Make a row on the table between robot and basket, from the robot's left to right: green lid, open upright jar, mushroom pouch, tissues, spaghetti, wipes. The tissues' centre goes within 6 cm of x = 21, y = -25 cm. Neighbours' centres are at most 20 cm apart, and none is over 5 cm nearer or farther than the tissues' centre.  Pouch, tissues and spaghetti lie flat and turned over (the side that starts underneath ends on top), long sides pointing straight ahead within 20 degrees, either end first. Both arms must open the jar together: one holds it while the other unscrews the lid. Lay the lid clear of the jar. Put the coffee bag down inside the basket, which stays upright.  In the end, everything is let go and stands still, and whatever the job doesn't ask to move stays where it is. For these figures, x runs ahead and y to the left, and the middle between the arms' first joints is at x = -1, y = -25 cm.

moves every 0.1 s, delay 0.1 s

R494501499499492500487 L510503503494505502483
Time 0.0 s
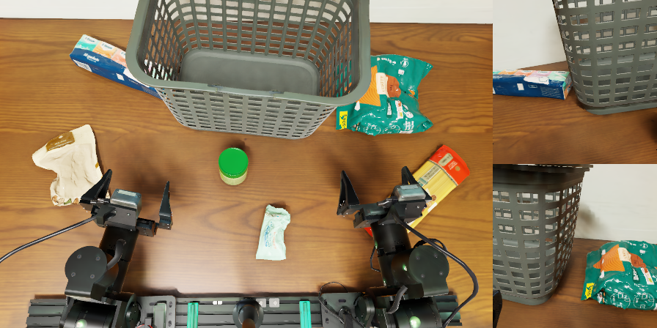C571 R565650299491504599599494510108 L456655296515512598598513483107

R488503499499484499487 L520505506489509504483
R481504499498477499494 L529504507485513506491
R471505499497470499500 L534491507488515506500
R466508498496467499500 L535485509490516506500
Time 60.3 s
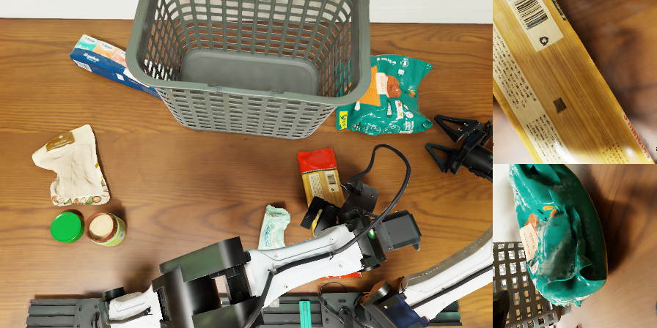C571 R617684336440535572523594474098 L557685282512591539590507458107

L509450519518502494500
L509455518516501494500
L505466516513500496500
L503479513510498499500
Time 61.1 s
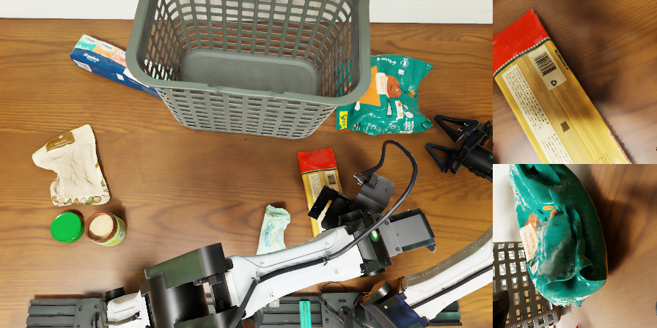C571 R617684336440534572523594474097 L560673287518584552589509456107

hold
hold
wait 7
R495499505499500500500
R491498510499500501500
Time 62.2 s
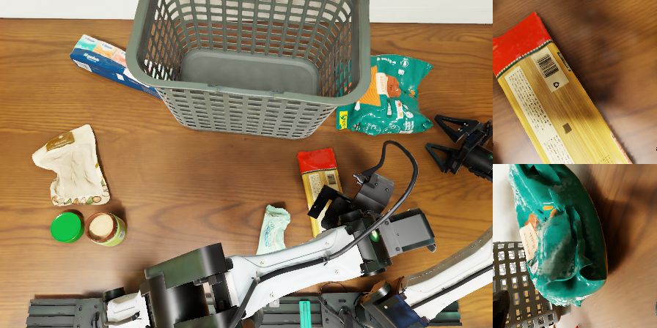C571 R617685336441535573523594474097 L559673287517583553589509456107

R487499515
R482500518497500503500
R478501519496499505500
R477501520496500505500
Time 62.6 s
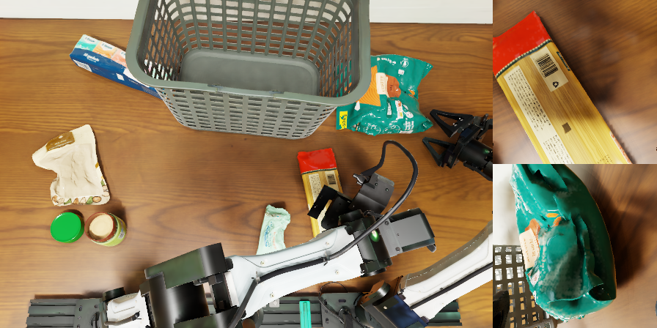C571 R614685341442535573526594476097 L559673287517584552589509456107

R480501518496500505500
R481501515495501506500
R485501512495501505500
R487501510496501504500
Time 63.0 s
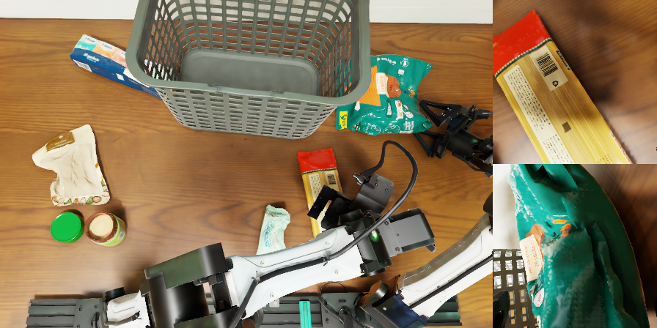C571 R609685346441534573525594476097 L559673287517584552589509456107

R489501508496500503500 L503500510506504503500
R490501507497500503500 L507499520511509507500
R492501506498500502500 L509499528516513511500
R492501506498500502500 L509501532518516514500
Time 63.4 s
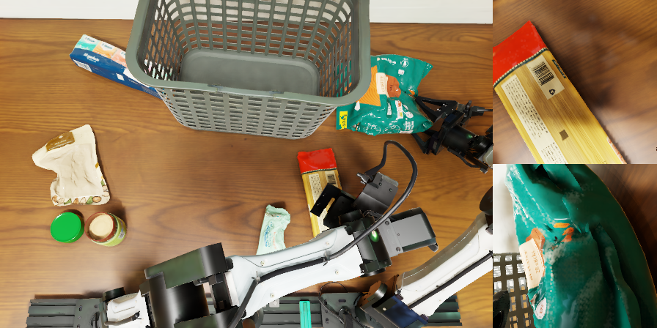C571 R608685348442535573524594474097 L561672288520581555587511452107

R493502503498499502492 L509505536519516516500
R494503502498499502492 L507508538520516518500
R495504501499499502486 L506510538520516519500
R495503501500498503490 L505511537520516520500
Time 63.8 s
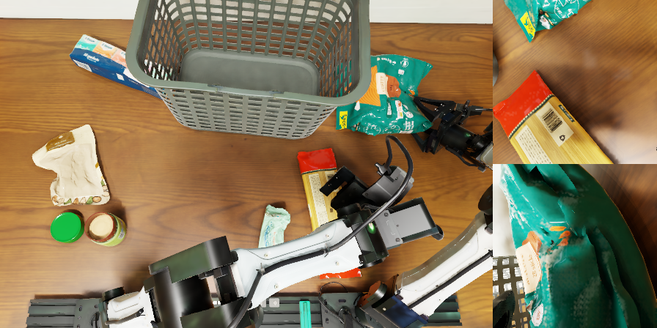C571 R608686349443537573524593472085 L567668298526570567576528441107

R495502501500498503484 L502515536519516521500
R495501501501498503487 L501519535519515523500
R494500501501497504460 L500521534518515524500
R494500501501497504460 L501522533518515524500
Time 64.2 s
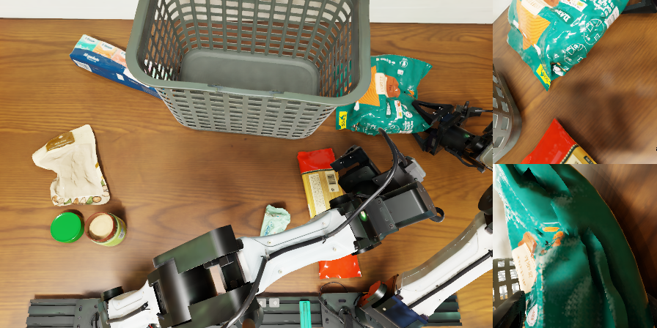C571 R608687348444538573525592471073 L571666307531559575564545438107

R494499502502497504460 L501522533518515524500
R494499502502497504460 L502523533518515524500
R494494503498497504460 L502524532517515524500
R495489504494497504460 L503525531517516524500
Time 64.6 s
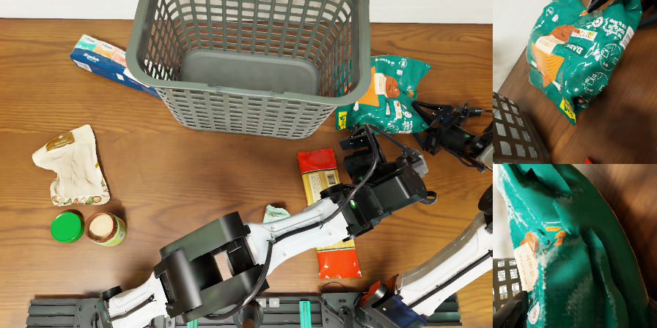C571 R608686348443538573523592470070 L574665319536545582547567442107

R497483506491497501490 L505525530516517523500
R498480509491497498490 L507526529516517523500
R499485509495498496490 L505528519510513520500
R500484509496498495490 L505528517509512519500
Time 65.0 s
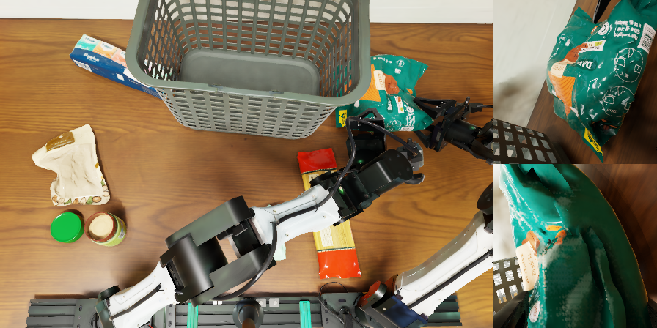C571 R607683348440544567520589459069 L575665327541536584532580450107

R500483507494499496490 L508522517509512515500
R502482508494499495490 L509518519509512513500
R502486508497499496490 L507518515506509510500
R502487507498499496490 L508514514506508508500
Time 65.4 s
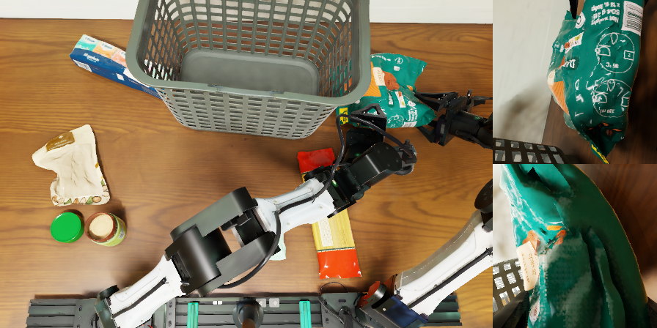C571 R606679349440551562521585451069 L576669332545534582515588456107

R502487506498499497490 L510510512506507506500
R502487507497499497490 L510510513506507506500
R503487507497499497490 L508510515506506506500
R503488507498499497490 L508511515505506506500
